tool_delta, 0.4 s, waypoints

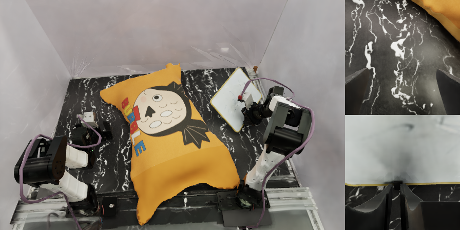R 342 837 540, -44 80 40, 62 -4 78, 11. L -369 831 504, -1 32 95, 100 -8 3, 89. Camera 882, -2 82 57, 100 3 0

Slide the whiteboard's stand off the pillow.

R483476488510502493489 L500500500
